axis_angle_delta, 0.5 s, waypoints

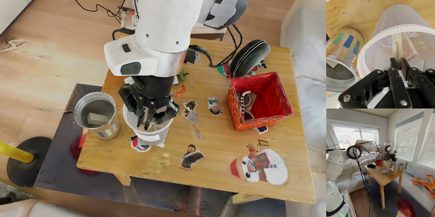R 794 -112 108, 26 -22 -94, 41 91 -9, 14. Camera 989 -67 557, -46 0 -89, 1 100 -1

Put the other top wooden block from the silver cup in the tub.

position: -0.8 0.5 -1.4; rotation: 0.08 -0.34 0.94 1.6; gripper: 0.0
